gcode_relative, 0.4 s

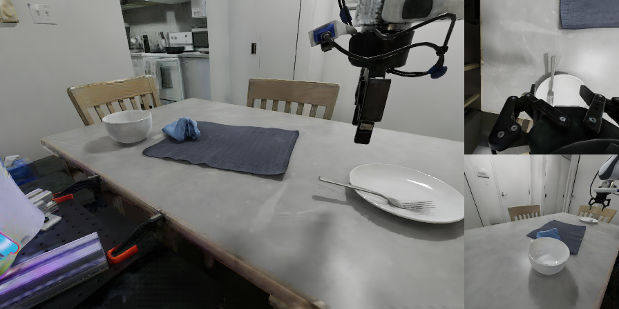R 464 -382 143, 0 0 -100, 97 23 0, 88. Camera 21 -431 299, 71 54 -45, 60 -80 -2

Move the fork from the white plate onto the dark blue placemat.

G91 G1 X-0.4 Y7.3 Z-37.6 A0.5 B0.4 C0.0 S88.3
